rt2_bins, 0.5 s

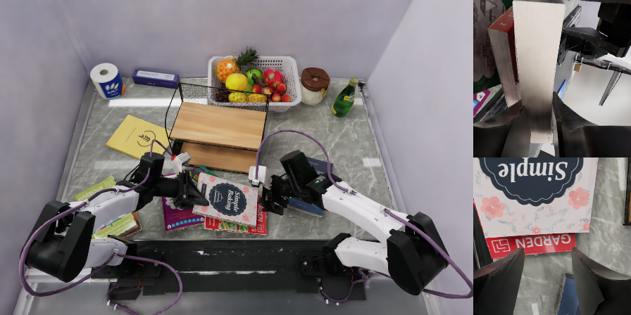R 179 -104 90, 11 70 -70, 99 -13 3, 56. L 165 81 110, 7 -91 -41, -2 -42 91, 21. Camera -185 2 969, 51 -2 -86, -1 -100 2

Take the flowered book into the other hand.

0 128 128 128 128 128 128 97 128 128 145 129 129 128 255
